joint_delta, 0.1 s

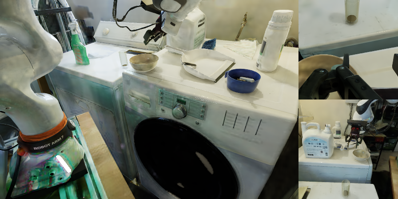R joints -47 16 60 -122 43 122 63, 510 260 112, -16 74 -65, 98 20 -1, 61. Camera 87 -485 347, 38 74 -56, 86 -50 -7

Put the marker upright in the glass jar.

R415397481467558439459497
